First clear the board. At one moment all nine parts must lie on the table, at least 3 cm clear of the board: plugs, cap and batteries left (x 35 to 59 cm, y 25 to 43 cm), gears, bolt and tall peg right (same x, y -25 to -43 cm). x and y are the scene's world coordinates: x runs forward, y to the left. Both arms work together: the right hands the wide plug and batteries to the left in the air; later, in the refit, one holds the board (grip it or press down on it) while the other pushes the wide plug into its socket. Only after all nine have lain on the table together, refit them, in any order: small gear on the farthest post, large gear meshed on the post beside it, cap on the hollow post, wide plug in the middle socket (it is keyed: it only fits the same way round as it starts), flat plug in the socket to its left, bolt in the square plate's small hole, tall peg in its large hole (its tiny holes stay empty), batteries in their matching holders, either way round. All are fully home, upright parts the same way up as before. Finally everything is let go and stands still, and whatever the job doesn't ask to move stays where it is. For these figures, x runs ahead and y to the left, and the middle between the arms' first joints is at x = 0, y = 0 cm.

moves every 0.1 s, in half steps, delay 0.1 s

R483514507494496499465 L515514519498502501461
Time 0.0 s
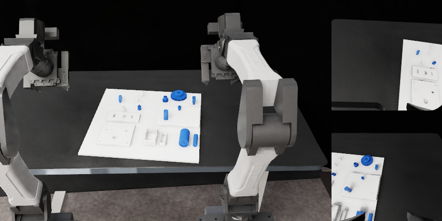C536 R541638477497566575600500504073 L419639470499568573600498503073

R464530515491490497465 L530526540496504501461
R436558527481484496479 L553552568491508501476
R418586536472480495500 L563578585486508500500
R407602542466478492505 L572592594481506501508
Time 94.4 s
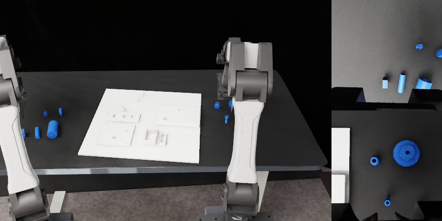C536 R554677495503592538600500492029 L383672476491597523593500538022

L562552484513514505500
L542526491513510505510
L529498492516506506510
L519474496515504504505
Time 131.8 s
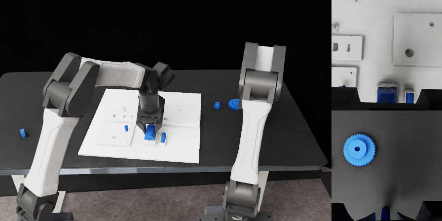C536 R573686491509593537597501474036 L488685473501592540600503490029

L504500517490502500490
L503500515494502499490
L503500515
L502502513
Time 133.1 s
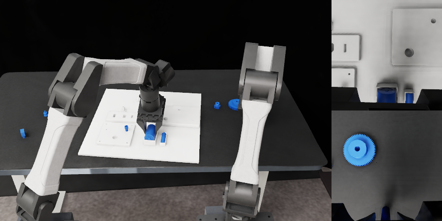C536 R573686491509593537597501474036 L489685474502594533599502488029

L501498512
L502498513
L500498514
L499500513
L498502511
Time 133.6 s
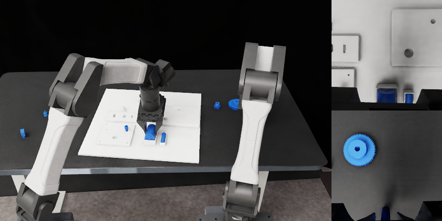C536 R573686491509593537597501474036 L489685474502595533599502488029

L500502510
L498502511
L498502511
L498502511
L498502511
L500502510
L500502510
L500502510
L498500511
L499498513
L500498514504496499490
L499496516504496499490
L497498514
L497500514
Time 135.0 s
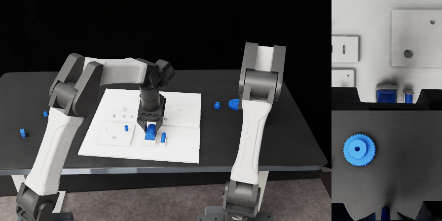C536 R573686491509593537597501474036 L489685474502595532599502488029

L499500513
L497500514
L497500514
L497500514
L497500514
L497500514
L497500514
L497500514
R500500500500500500464 L497500514504496502514
R500500500500500500464 L497500514504496502510
R500500500500500500479 L497500514506496501509
R500500500500500500488 L498500511
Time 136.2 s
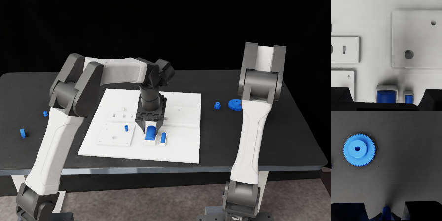C536 R573686491509593537597501474013 L489685475502595532599502488039

R500500500500500500488 L498500508
R500500500500500500488 L496500508
L496500508
L497500507
L497500507
L496500505
L496500505
L496500505
R500462507511500498490 L498450508514498495500
R502422513521500495490 L501400512523498487500
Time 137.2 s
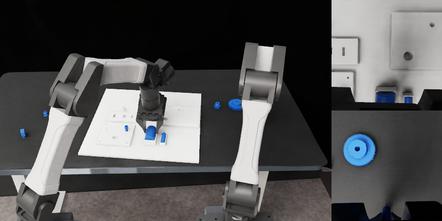C536 R573686491509593537597501474013 L489685476503594534599501489037

R487398513527496494490 L489380502523498487500
R476384514529492492490 L479362497523500484500
R434412496517482496490 L440390505518498488500
R394448480503474501490 L404432512513498494500
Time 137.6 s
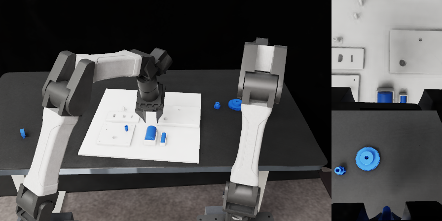C536 R572673492511588547597501476013 L489674479507590543599497490037

R363482477497466499490 L383476524507494500500
R357498479497464499490 L384496529503494501500
R357498479500464500490 L380492526503496501491
R363492480500466500490 L374480525506498498491
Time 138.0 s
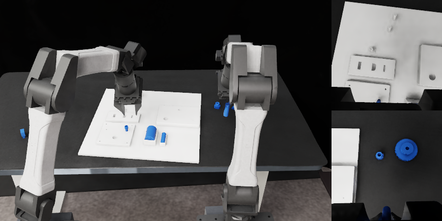C536 R549672489501589545600501497013 L469674486502589546600498499034

R360484479503464501490 L366476527507500500500
R352482478504462499490 L364470528509502499500
R346480477504460499490 L368470530509502499500
R343480476504462499490 L369472529509504499500
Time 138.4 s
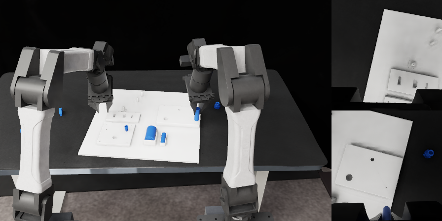C536 R523673484490590542598501521013 L445677494496588547600500508028

R343478484506462501490 L377474529509504499500
R341478495507462503490 L382480530507504500500
R340486496504462502490 L399484530506506501500
R339492491501462502490 L413486535506506501500
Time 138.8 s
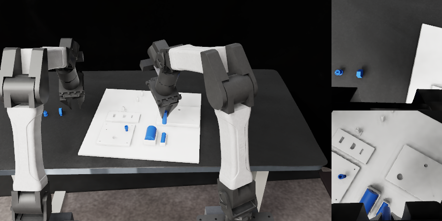C536 R496671478480590538589500545013 L420677500492587549599501514028

R342490492502462503490 L435488532507508500500
R345488492502464503490 L448488531509508499500
R367496494511468509490 L468490524509508499500
R385506499518472516490 L482490520506508498500
